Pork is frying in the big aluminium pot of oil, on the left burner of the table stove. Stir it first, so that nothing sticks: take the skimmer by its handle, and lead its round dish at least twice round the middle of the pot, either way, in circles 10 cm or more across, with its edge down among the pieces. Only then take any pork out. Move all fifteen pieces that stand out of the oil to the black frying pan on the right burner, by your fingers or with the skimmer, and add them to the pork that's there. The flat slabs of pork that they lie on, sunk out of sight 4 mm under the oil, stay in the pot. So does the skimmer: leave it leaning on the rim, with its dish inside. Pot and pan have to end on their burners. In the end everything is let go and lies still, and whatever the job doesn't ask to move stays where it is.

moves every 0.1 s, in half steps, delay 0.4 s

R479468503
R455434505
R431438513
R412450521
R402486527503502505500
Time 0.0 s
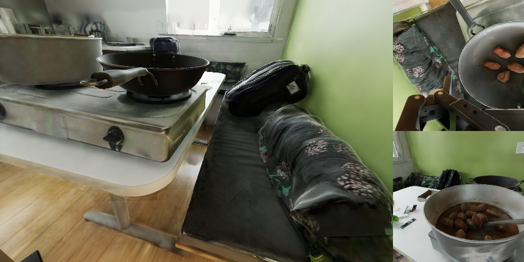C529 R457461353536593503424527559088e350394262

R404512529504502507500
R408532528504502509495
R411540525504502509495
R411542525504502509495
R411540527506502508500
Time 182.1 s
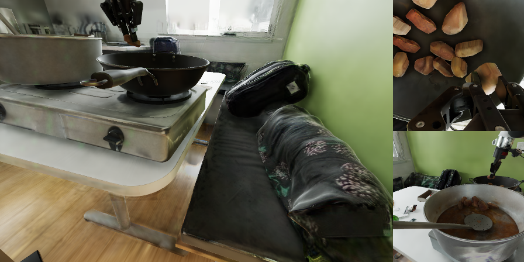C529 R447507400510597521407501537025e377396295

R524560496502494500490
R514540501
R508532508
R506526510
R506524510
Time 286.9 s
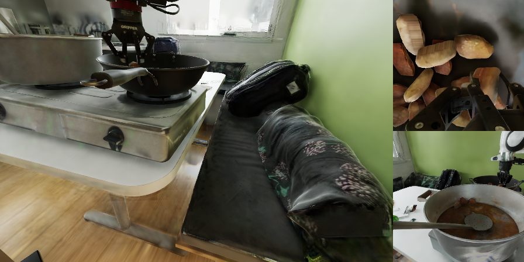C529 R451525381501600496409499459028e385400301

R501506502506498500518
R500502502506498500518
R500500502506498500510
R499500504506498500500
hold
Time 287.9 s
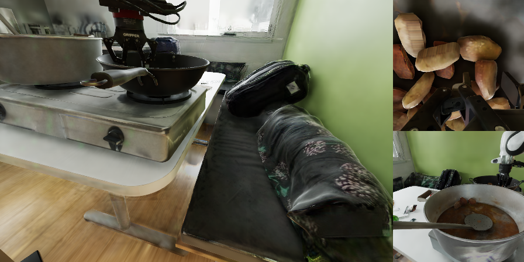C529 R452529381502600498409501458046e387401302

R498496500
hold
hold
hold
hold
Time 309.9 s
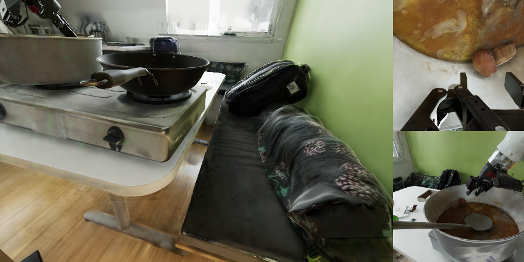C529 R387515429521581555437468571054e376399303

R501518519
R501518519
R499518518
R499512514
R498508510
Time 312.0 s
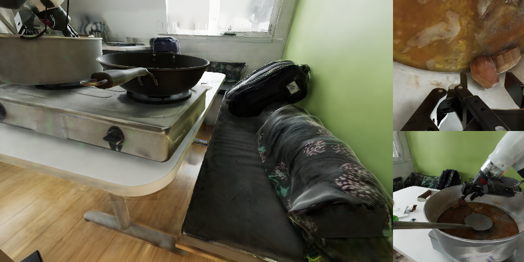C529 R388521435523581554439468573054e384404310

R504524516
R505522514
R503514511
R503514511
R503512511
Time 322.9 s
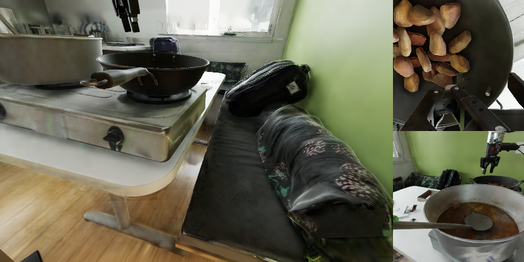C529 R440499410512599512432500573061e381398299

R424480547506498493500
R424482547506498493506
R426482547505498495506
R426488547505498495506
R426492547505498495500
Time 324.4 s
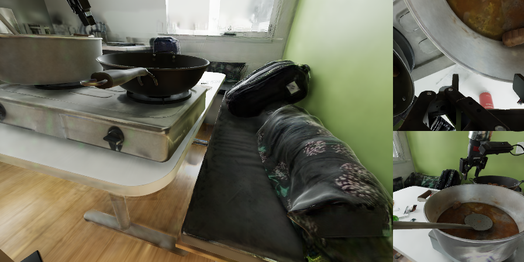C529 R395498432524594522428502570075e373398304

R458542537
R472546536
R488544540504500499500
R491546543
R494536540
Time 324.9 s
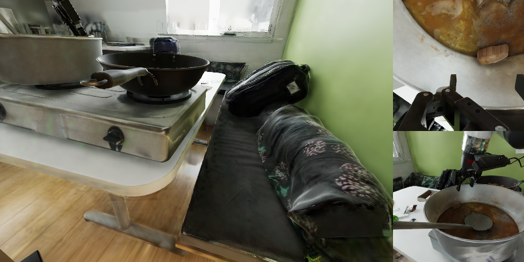C529 R381507436527593525427503568076e374401310

R498534539
R505528538
R508528535
R508526535
R506526533
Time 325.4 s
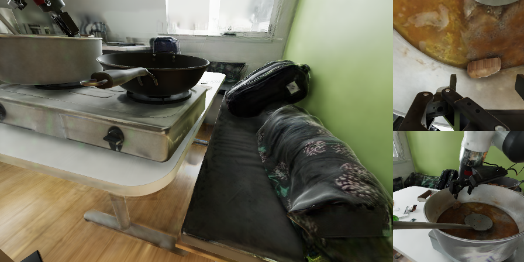C529 R379514438528592526427502568076e376404314

R506524533
R506524533
R506522533
R505518530
R505514528
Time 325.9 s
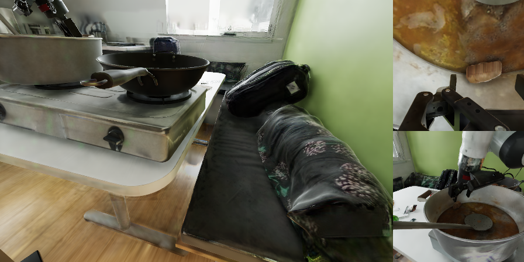C529 R379518440527592527427502568076e377406317

R504508526
R504506526
R504506526
R503506521
R502506515
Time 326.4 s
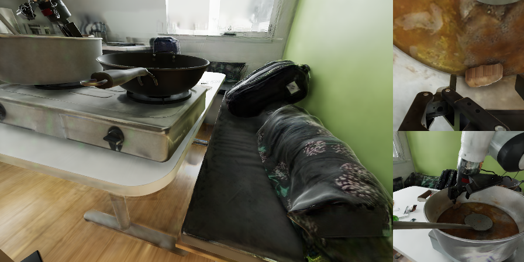C529 R380520441527593526427502568076e378407319

R502504507
hold
hold
R501496494
R501496494
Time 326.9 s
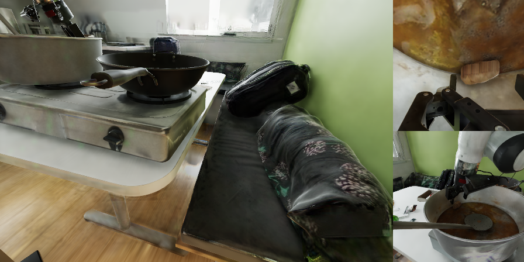C529 R380521444527592527427501568076e379409321

R501498494
R501498494
R501498494
R501498494
R501498494
R501498494
R501496496
R501496496
R501496496
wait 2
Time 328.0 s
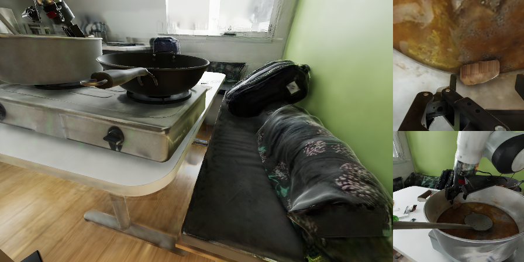C529 R380521444527592527427501569076e379409321

R499502496
R499502496
R499502498
hold
hold
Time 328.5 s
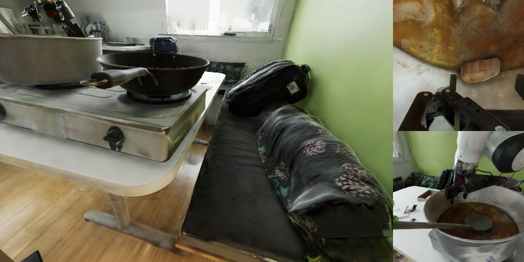C529 R380521444527592527427502569076e379409321

hold
R503510503
R507518506
R514536512
R518548519
R513546522
R508548527
R502542533
R501538537505500503500
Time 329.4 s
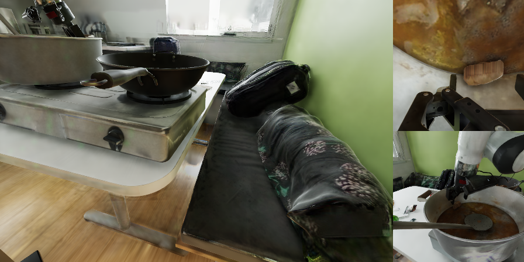C529 R382523443529592526427504568076e379409322

R501534537505500503500
R499528537507500506500
R499528535507502506500
R501528535507502506500
R500518533507502504460
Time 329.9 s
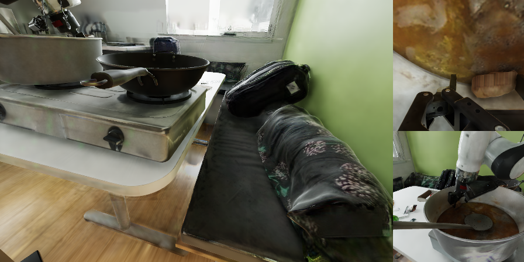C529 R384529443529593524426506567076e380412324

R496508532507502504460
R495506530507502504460
R497506528505502503460
R500508525505502503460
R502510523505502503460
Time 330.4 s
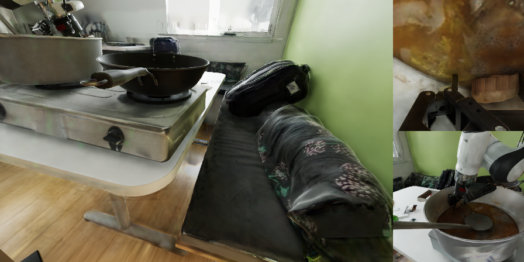C529 R385531444529593524426505567063e381413326

R502510523505502503460
R502510523505502503460
R501510521505502503460
R501510521
R499510518
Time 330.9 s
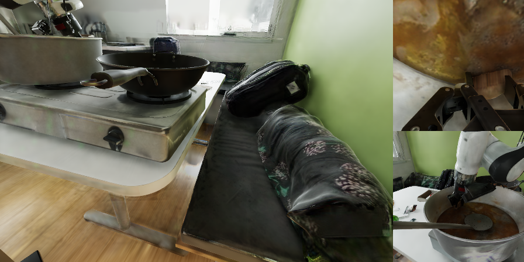C529 R384530445529593525426505567041e381413326

R498510518
R498510518
R491484510
R483458502
R478412488501496502490
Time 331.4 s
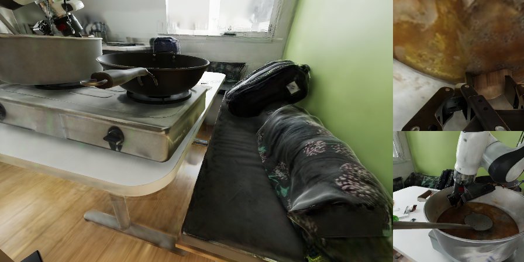C529 R385530445529592525427504568041e380412325

R473366475501494504490
R495332462497490503490
R508366452494492499490
R527378435490490498490
R544404431487488501490
R561408431485486502490
R576418435487486503490
R576428435487486503490
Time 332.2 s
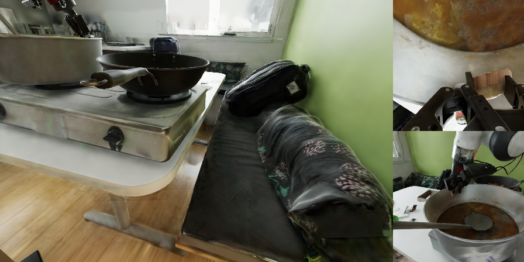C529 R384507446526592529425500566041e377405316

R570446433487486503490
R565460432487486503490
R560474426489486503490
R556486423489486503490
R556498417489488503490
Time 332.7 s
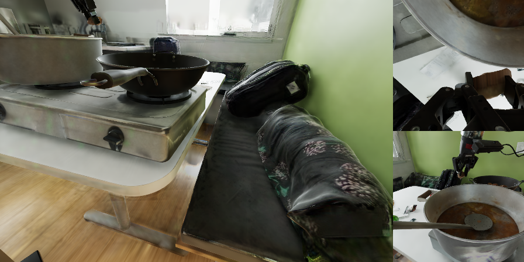C529 R400490440523593528420502560041e375400306

R556506415489488503490
R553514412491488504490
R551520414493488504490
R550524416493488504490
R550524418495488503490
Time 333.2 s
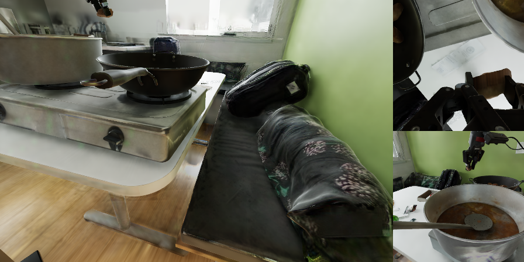C529 R414487431520595526416503555040e374397301

R549524422497488503490
R549524422497488503490
R548528423497488503490
R547530427499488504490
R545540435499488504490
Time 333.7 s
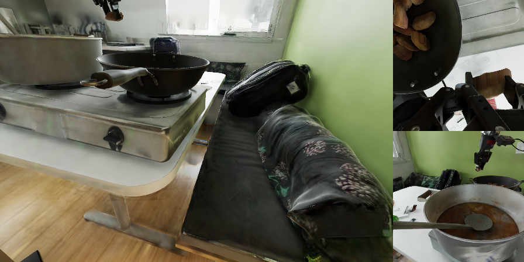C529 R428491419517596522413504550040e374396297

R542550440499488504490
R535562453499486504490
R527574466499486504490
R518586484499486506490
R512594495499488506490
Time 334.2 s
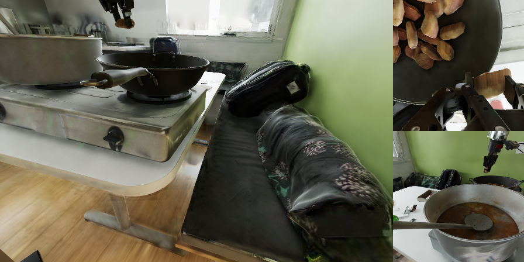C529 R440496408515597521411504545040e375396295

R507594506499488506490
R504584509499488504490
R504570509500490502490
R502544507500492500490
R500532506500494500490
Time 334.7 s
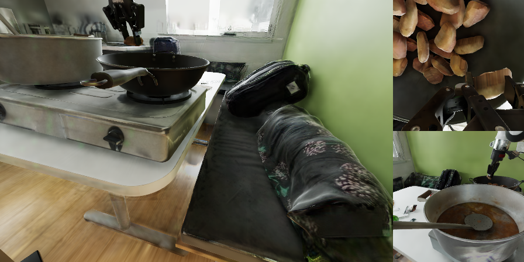C529 R445511405511597520408502539040e381398298

R500526508
R500524508
R500524508
R500524508
R500522508
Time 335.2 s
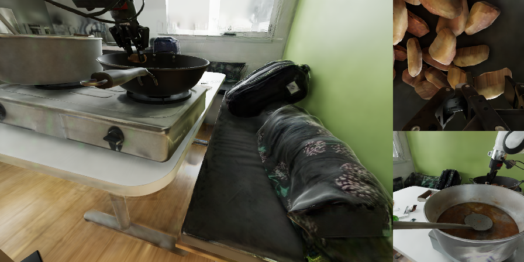C529 R446521406510597520407502537040e387401302

R500522508
R498518508
R499512506500498500518
R497506505500500500518
R497502505500500500518
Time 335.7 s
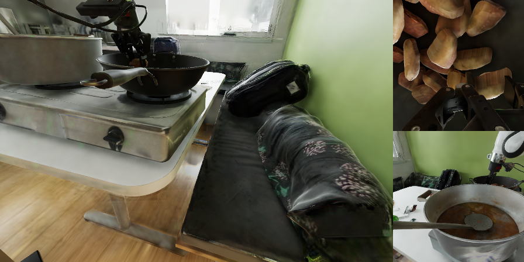C529 R447525407510597520406502535040e389402304

R497500503500500500511
R497500503
hold
hold
hold
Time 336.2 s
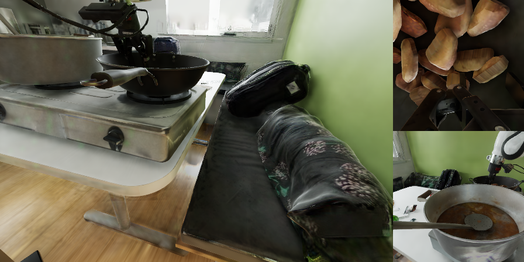C529 R447526407509597521406502535058e390403304

hold
hold
hold
R498474493
R495448486
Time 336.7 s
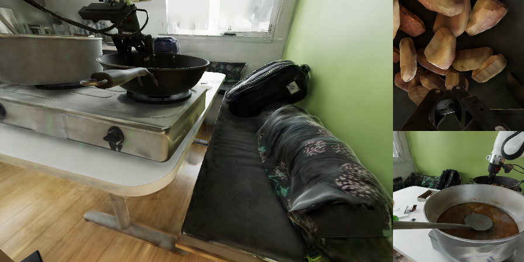C529 R446526407509597521406502535058e390403304

R487406470
R479370451
R469354426495498505500
R464354406491498504500
R459378393488496505509
R455404383486496507509
R456426382485496509510
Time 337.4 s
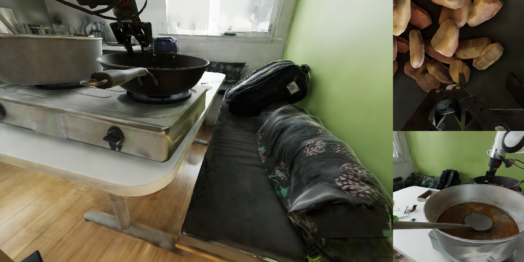C529 R447512406510597521407502536058e384400299

R458438382487496509500
R461440385487496509507
R460440387487496509505
R458438390489496510508
R457438392489496510500
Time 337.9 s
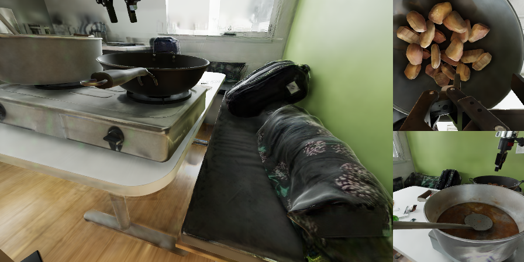C529 R443491388509599512407504536071e367394287

R457440394491496510507
R457440394491496510500
R456440396491496510509
R456442398491496510500
R461460426494496509500
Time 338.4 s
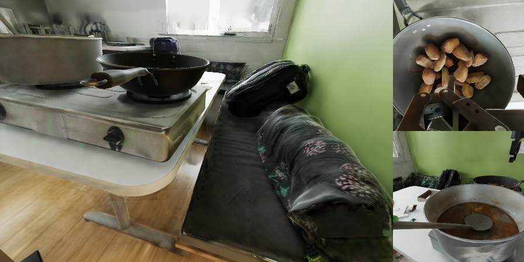C529 R440480372506600504407504536080e357393280

R469480453497494505500
R475498475499494506500
R480508482499494506500
R483510485500494506500
R483508487500494506500
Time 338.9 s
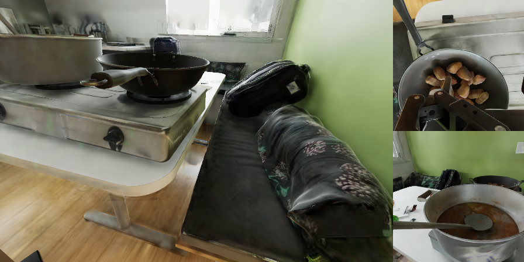C529 R437469357503600498407504537089e349393273

R484506490501496504500
R487502495
R490498498
R494498500
R495498503
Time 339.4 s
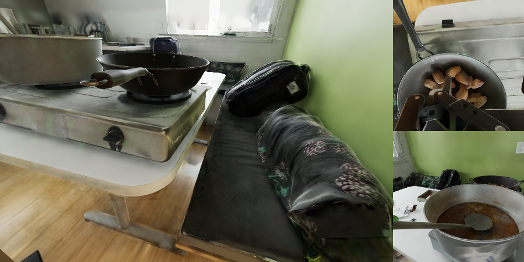C529 R435470356502600497406502535089e348394272

hold
hold
hold
hold
hold
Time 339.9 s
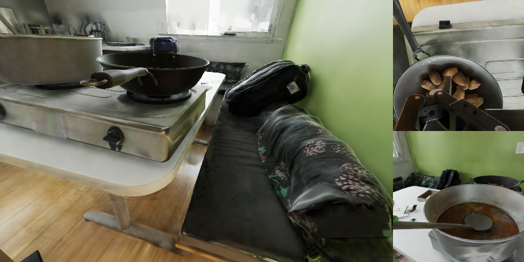C529 R434470355501600498406502534089e346394272

hold
hold
hold
hold
hold
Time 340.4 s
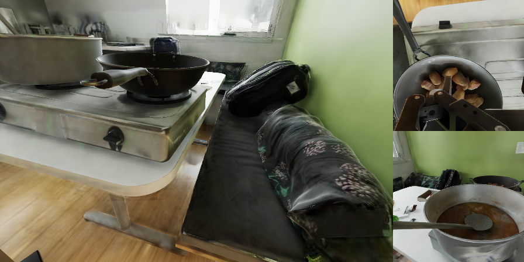C529 R434470355501600498406502534089e346394272

hold
hold
hold
hold
hold
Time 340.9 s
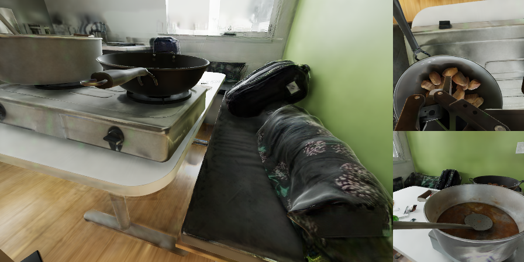C529 R434470355501600498406502534089e346394272

hold
hold
hold
hold
hold
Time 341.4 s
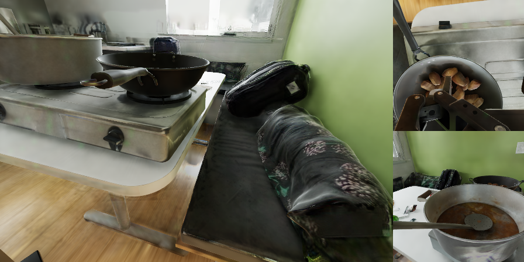C529 R434470355501600498406502534089e346394272

done
